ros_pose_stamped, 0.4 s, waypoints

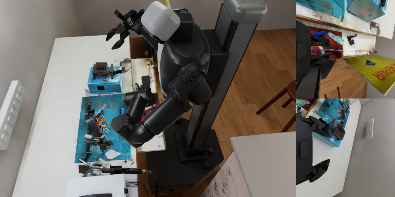R 374 -442 205, 76 32 -57, 39 -92 0, 92. L 124 -128 -3, -14 -57 -81, -99 4 14, 22. Camera 221 716 1107, -6 -61 -79, -100 9 0
right_pose: {position: {x: 0.3740, y: -0.4420, z: 0.2047}, orientation: {x: -0.869, y: -0.176, z: -0.454, w: 0.090}}
right_gripper: {position: 0.0924}
left_pose: {position: {x: 0.1242, y: -0.1276, z: -0.0026}, orientation: {x: 0.675, y: -0.671, z: 0.159, w: 0.263}}
left_gripper: {position: 0.0220}

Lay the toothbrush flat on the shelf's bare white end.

left_pose: {position: {x: 0.1206, y: -0.1297, z: -0.0060}, orientation: {x: 0.676, y: -0.670, z: 0.159, w: 0.264}}
left_gripper: {position: 0.0215}
